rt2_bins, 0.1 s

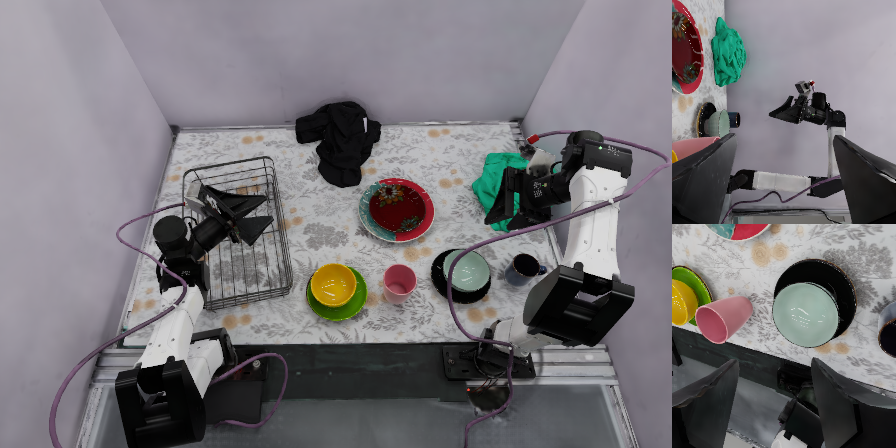R 249 -314 238, 31 43 -85, 1 -89 -45, 59. L 269 191 268, 72 -69 0, 0 0 100, 78. Camera -181 17 960, 51 2 -86, 0 -100 -3

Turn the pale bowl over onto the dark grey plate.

1 128 128 128 128 128 128 86 128 128 128 128 128 128 34
